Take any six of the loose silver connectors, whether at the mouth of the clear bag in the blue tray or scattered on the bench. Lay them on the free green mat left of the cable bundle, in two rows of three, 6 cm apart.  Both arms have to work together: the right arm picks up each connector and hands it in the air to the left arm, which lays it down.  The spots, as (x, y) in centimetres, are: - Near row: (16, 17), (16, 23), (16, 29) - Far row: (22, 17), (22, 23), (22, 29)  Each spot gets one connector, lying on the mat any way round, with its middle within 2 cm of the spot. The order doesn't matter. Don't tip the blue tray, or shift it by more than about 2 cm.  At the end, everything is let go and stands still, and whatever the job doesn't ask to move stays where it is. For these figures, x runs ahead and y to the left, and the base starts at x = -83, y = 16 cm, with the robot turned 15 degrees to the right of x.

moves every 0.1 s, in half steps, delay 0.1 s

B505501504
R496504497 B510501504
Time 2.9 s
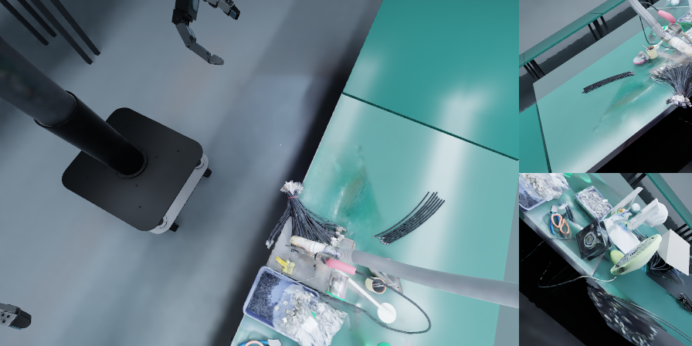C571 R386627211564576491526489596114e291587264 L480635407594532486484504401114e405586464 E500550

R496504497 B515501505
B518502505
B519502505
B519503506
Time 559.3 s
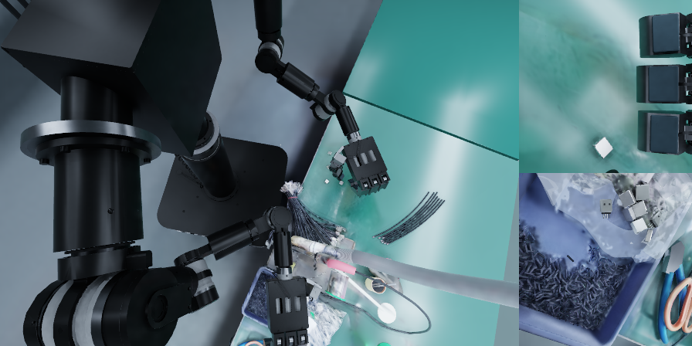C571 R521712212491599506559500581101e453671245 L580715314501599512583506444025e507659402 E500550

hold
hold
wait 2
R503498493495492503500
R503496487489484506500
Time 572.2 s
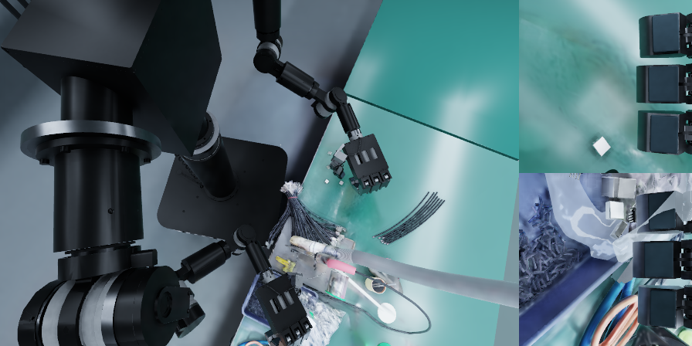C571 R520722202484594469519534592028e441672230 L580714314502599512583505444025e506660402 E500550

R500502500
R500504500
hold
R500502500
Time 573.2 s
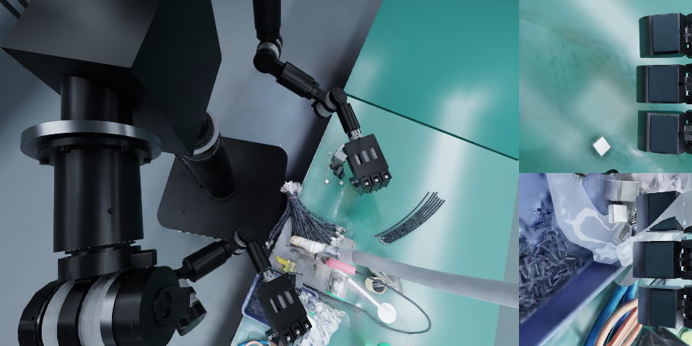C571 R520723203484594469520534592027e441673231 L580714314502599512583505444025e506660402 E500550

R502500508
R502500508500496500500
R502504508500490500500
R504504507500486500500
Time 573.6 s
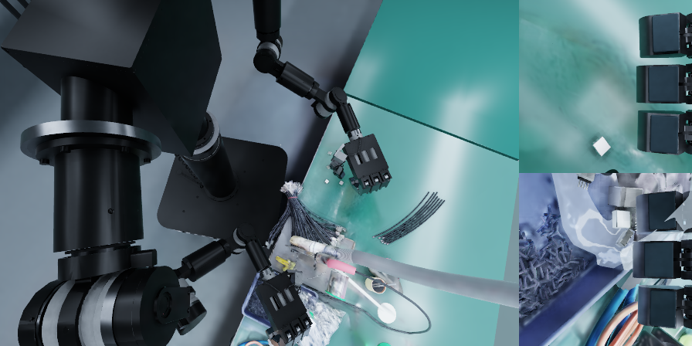C571 R520723204485594468517534592027e440672230 L580714314502599512583505444025e506660402 E500550

R504500507500480500500
R504500507500474500500
R503502505498472500500
R503500505498472500500
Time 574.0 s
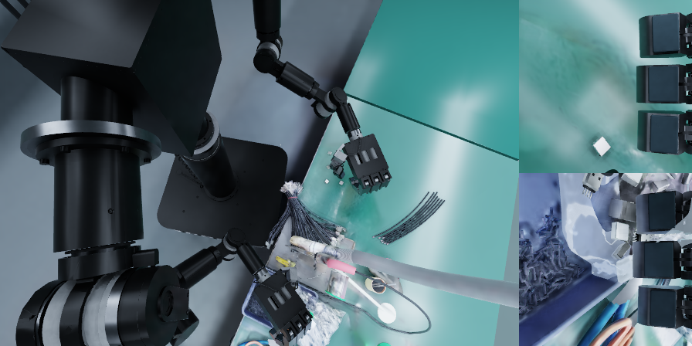C571 R521724206491594466502534594027e435671223 L580714314502599512583505444025e506660402 E500550

R501500506500470500500
R501500506500470500500
R501500504498472502500
R501500504500474502500
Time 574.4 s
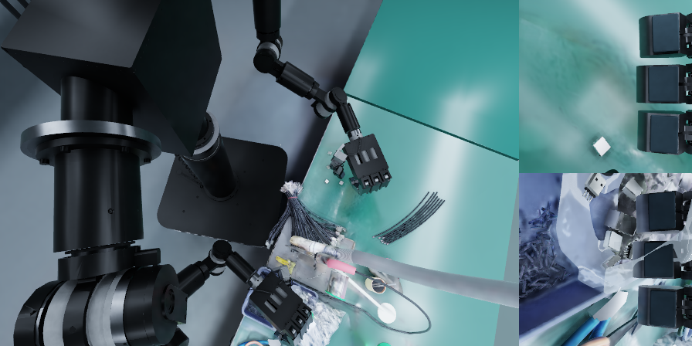C571 R522724208499594465481534592027e430668212 L580714314502599512583505444025e506660402 E500550

R500500502500484500500
R498500500498488500500
R499502504500484500500
R498500502500486500500
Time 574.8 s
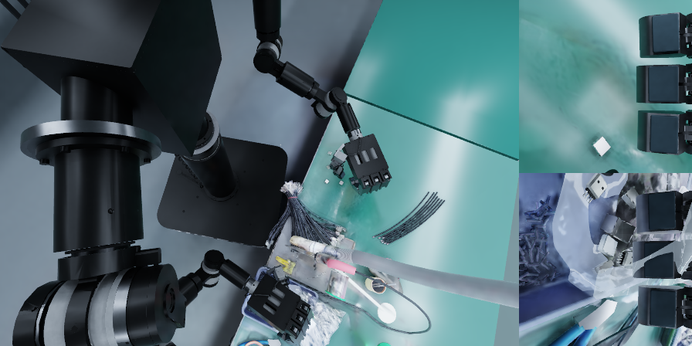C571 R522724209504594465469534589027e428665205 L580714314502599512583505444025e506660402 E500550

R498500502498490500500
R499500504500490500500
R499500504500488500500
R498500500498492500500
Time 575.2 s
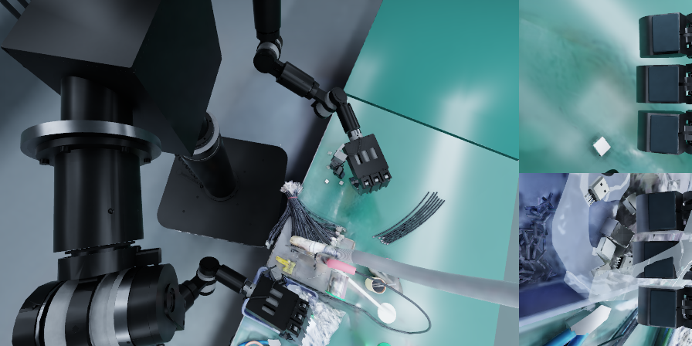C571 R522724209507594466461534586027e427663200 L580714314502599512583505444025e506660402 E500550

R496500501500496500500
R496500503500496500500
R497504505500494500500
R498504502
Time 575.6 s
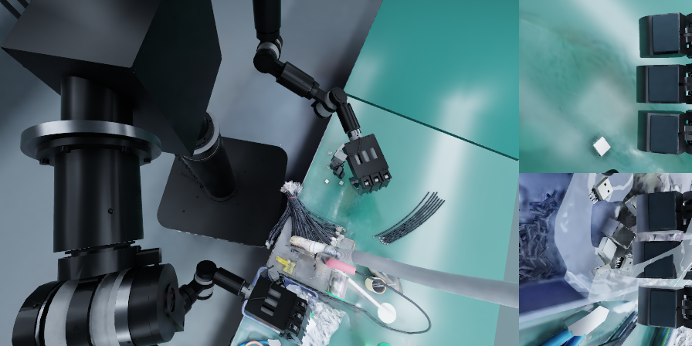C571 R521724210508594466457534584027e426662198 L580714314502599512583505444025e506660402 E500550

R498502500500496500500
R496504503
R497506505498496500500
R498504502
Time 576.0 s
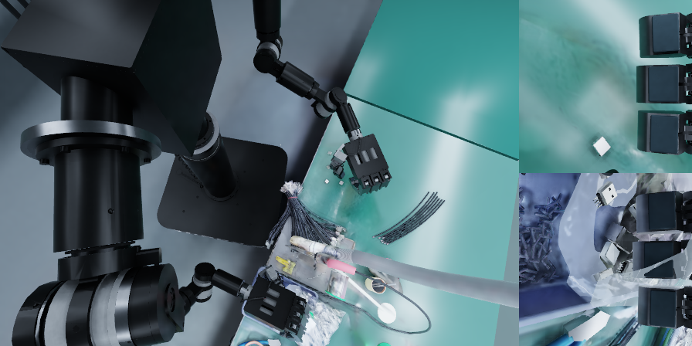C571 R521725211510594466454534582027e426662197 L580714314502599512583505444025e506660402 E500550

hold
R500502500
hold
R500504500
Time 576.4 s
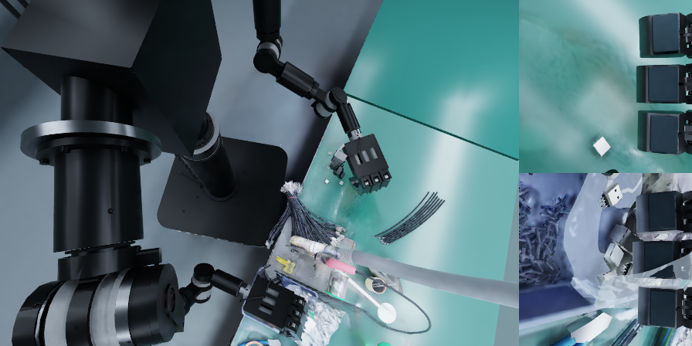C571 R520725211510594466454535582027e426662197 L580714314502599512583505444025e506660402 E500550

R500500500
R500500500
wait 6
R500494500
R500486500
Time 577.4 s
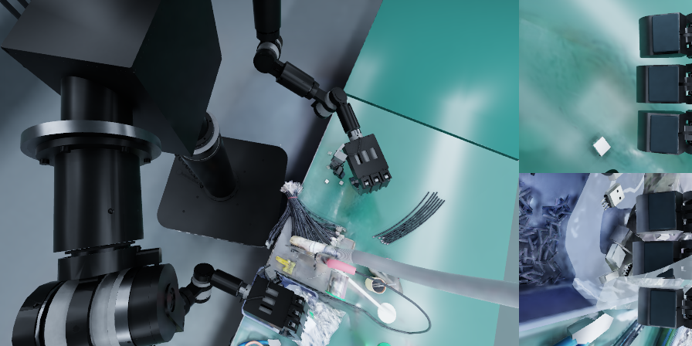C571 R520726211510594466454534582027e426662197 L580714314502599512583505444025e506660402 E500550

R500480500504508501500
R500478502509516502500
R501484504517532503500
R501490506523546503500
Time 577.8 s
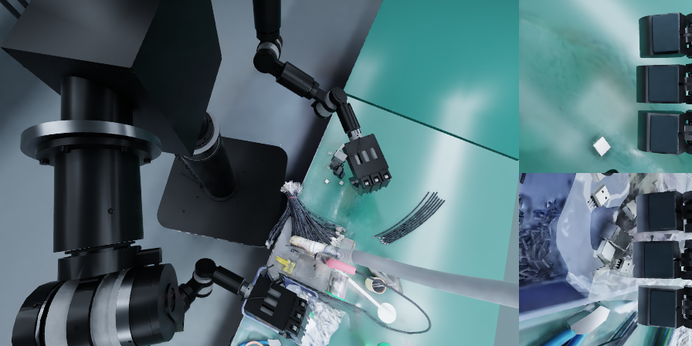C571 R521722211505595470462530587027e426662200 L580714314502599512583505444025e506660402 E500550

R502494510526548505500
R502492510526548505500
R502492510526548505500
R502494512525548503500
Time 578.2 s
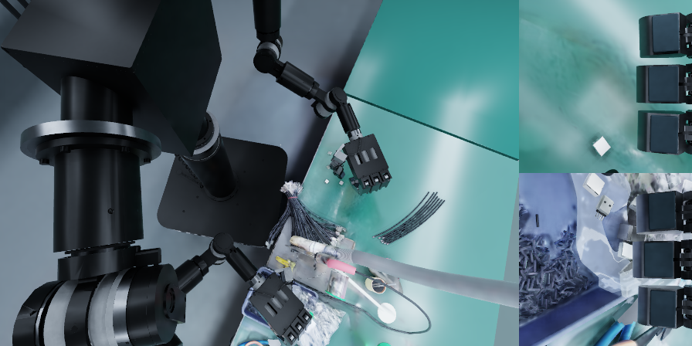C571 R521720212492599490499510599027e429669217 L580714314502599512583505444025e506660402 E500550

R504494509519538502500
R504496507515528503500
R501498504508514500500
hold
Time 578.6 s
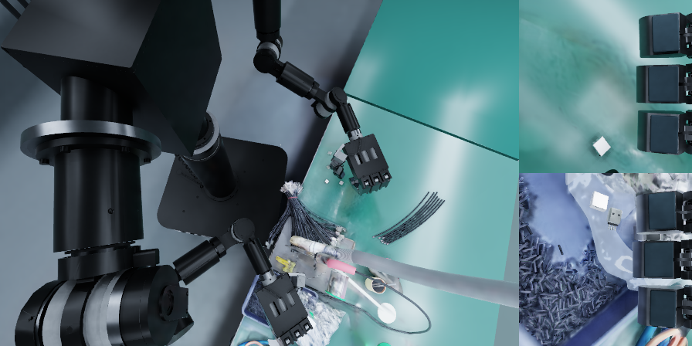C571 R522718214490599503521499598027e435671227 L580714314502599512583505444025e506660402 E500550

hold
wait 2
R499500496496494503500
R497500495491486504500
R496502489483474508500
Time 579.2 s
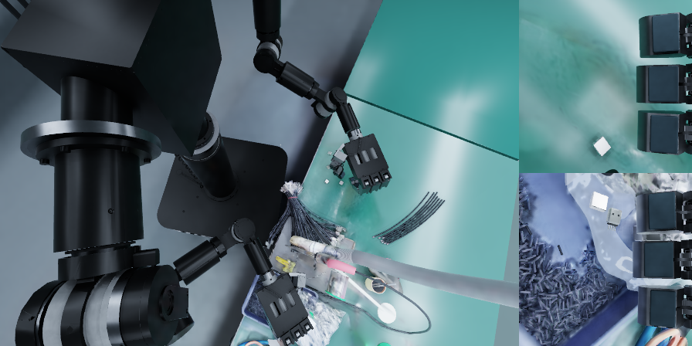C571 R521719213489599499516503599027e434671224 L580714314502599512583505444025e506660402 E500550

R495504485478464513500
R494504481476460513500
R494504479476460511500
R492504481476462511500
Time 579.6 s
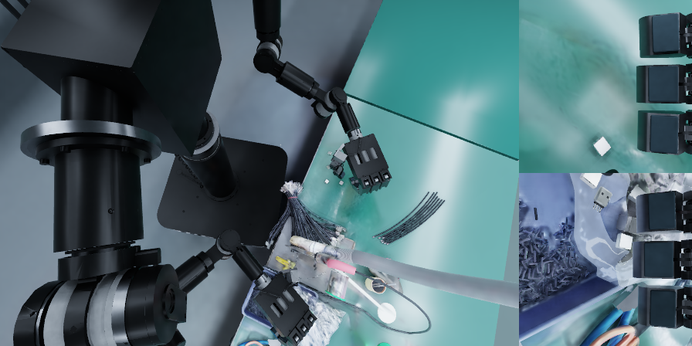C571 R520719210483596478487520597027e429668212 L580714314502599512583505444025e506660402 E500550

R493506485478464511500
R496514491487478507500
R499520494493490504500
R500518498
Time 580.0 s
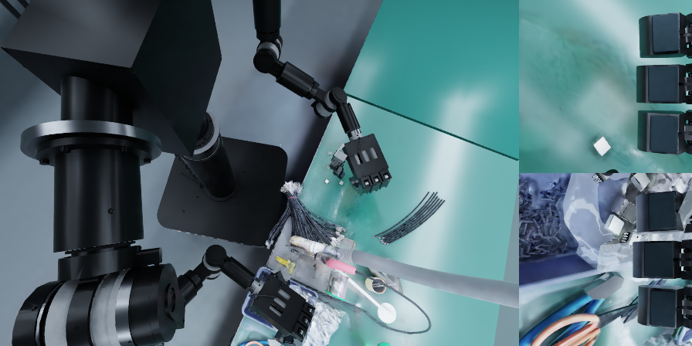C571 R519721208483592465469529591027e426664203 L580714314502599512583505444025e506660402 E500550

R500514498
R500506500
hold
hold
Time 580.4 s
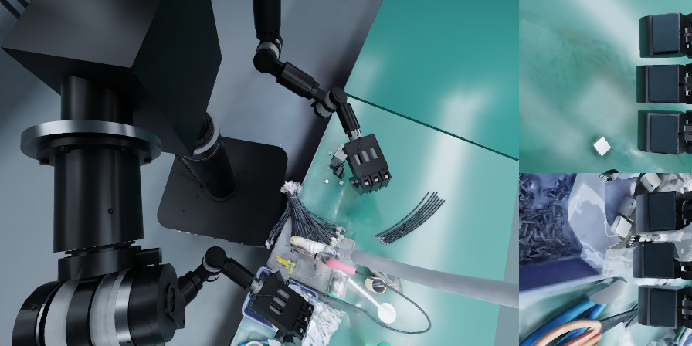C571 R519724207483591463468530590027e427664203 L580714314502599512583505444025e506660402 E500550

hold
R502500500
R502502500502500500500
hold
R500502500
R500504500
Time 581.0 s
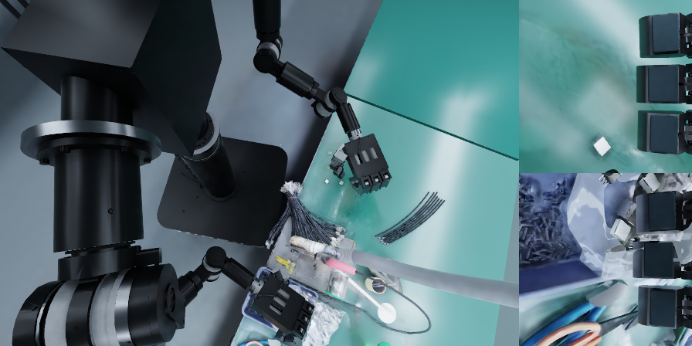C571 R519724207483592464468530590027e427664203 L580714314502599512583505444025e506660402 E500550

R500504500
R500504502
R502504500
R502504500
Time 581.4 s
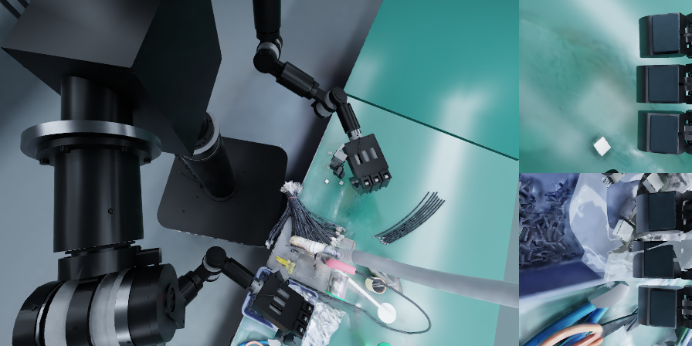C571 R519725207483592464468530590027e427665204 L580714314502599512583505444025e506660402 E500550

R500500500
hold
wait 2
R496502501500514500500
R490502502500526500500
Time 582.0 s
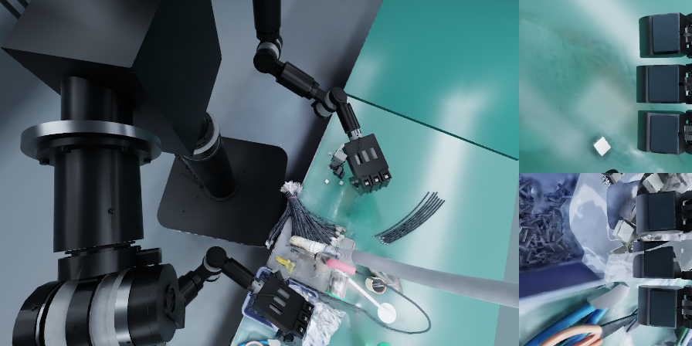C571 R519725207483592464470530591027e427665205 L580714314502599512583505444025e506660402 E500550

R489500506500530500500
R491500506500530500500
R491500508502530500500
R489500508502530500500
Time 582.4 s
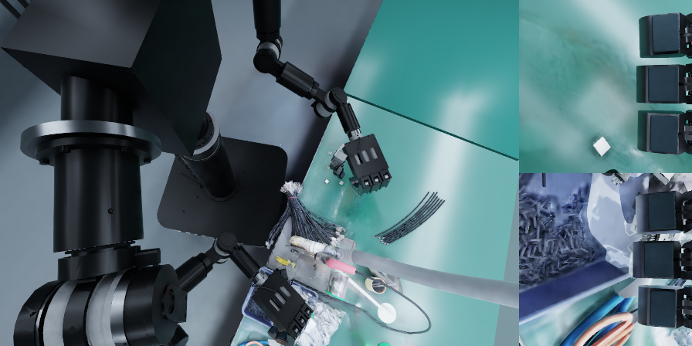C571 R517725208475592469490530595027e431670218 L580714314502599512583505444025e506660402 E500550

R489500508502530500500
R491500508500530500500
R495500505500518500500
R497498507500516500500
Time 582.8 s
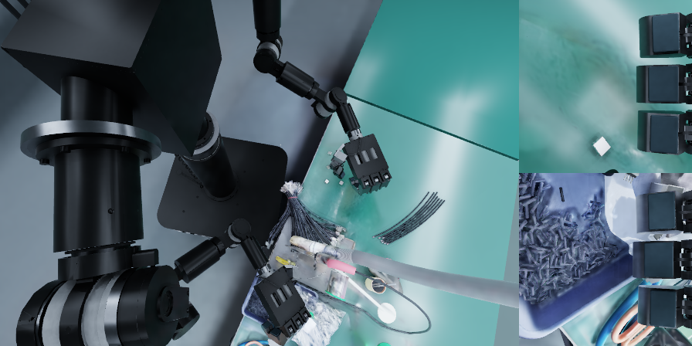C571 R515725209469592475510529595027e437672229 L580714314502599512583505444025e506660402 E500550

R493500506500522500500
R495500505502518498500
R495500505500516498500
R495500505500516500500
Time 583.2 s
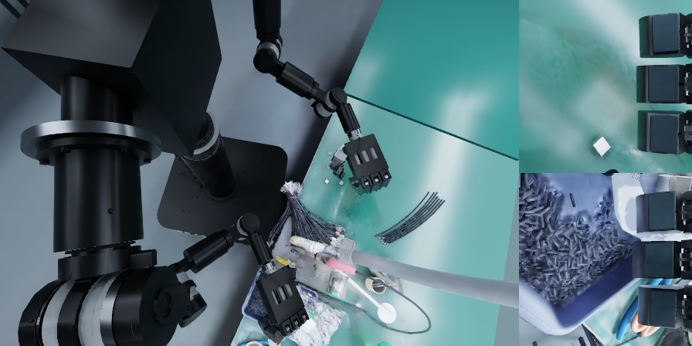C571 R513725210466592479523529593027e442673236 L580714314502599512583505444025e506660402 E500550

R495498505500516500500
R495500503500514500500
R497500505500512500500
R497500505500510500500
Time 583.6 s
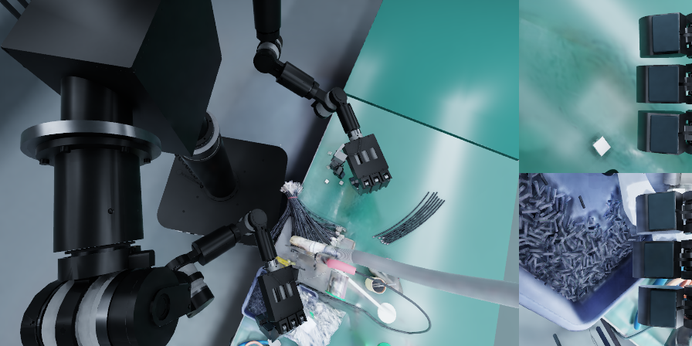C571 R512725211464592483533530590027e447672241 L580714314502599512583505444025e506660402 E500550

R497500505502510500500
R496500503500512500500
R496500503500512500500
R498498502500508500500
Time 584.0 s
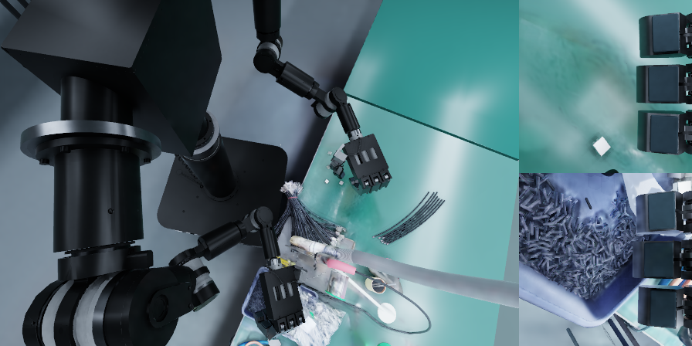C571 R512726212463592486540529587027e451672245 L580714314502599512583505444025e506660402 E500550

R498498502500508500500
R496500503500510500500
R497500505500512500500
R497500505500512500500
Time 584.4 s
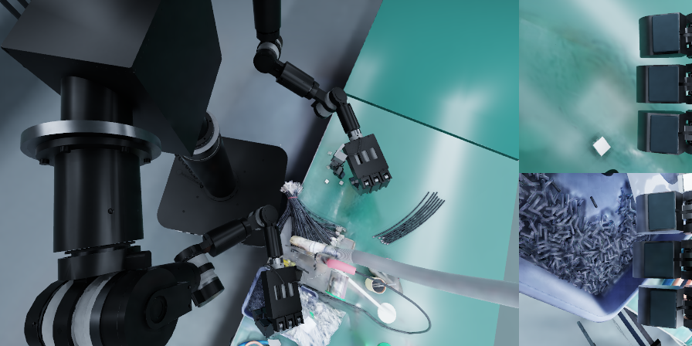C571 R511726212461592489547530583027e454671248 L580714314502599512583505444025e506660402 E500550

R497502505500510500500
R496502503500508500500
hold
R500502500
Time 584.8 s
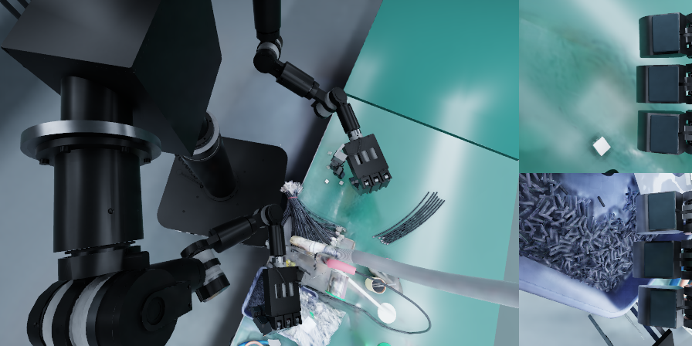C571 R510726213461592491552530580027e458670250 L580714314502599512583505444025e506660402 E500550

R500506500
R500506500
R500500500
R500500500
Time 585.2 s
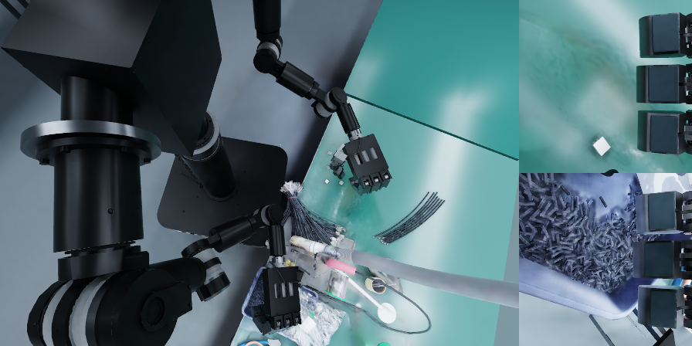C571 R510727213461592491552530580027e458670251 L580714314502599512583505444025e506660402 E500550

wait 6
R500494500
R500488500
R507482503504498491500
R515478505507498482500
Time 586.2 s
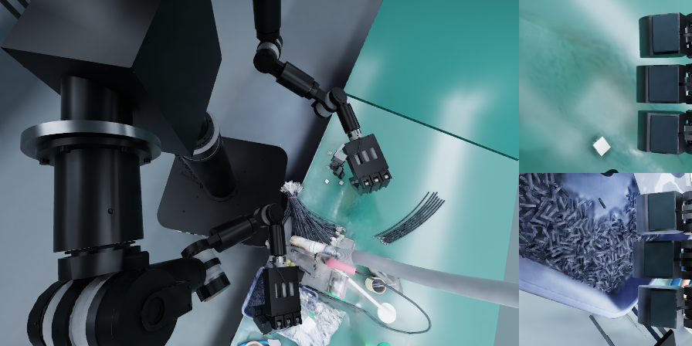C571 R511725214462592492552528581027e457670250 L580714314502599512583505444025e506660402 E500550

R526482509512496469500
R533488512518494458500
R526492509515494466500
R518494507512496477500
